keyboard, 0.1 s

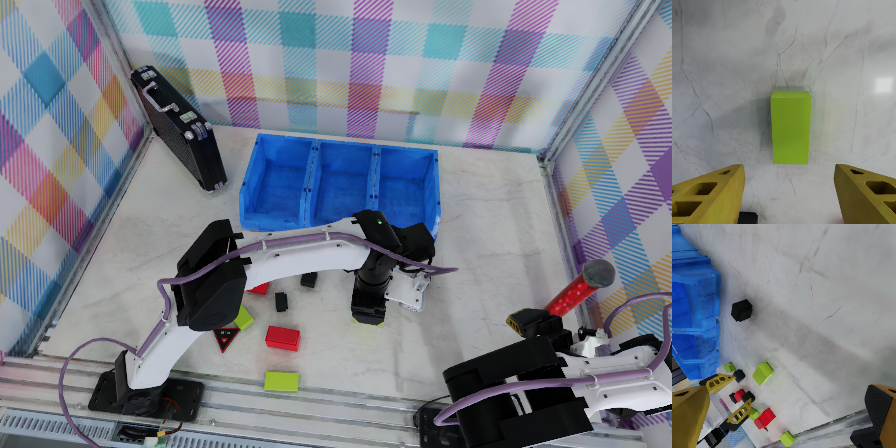R 335 701 225, -35 73 59, 24 68 -69, 93. L 88 755 331, 6 100 1, -18 2 -98, 54. Camera 833, 2 82 57, 100 -2 0

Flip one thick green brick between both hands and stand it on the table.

R> d6 s2 e2 j1
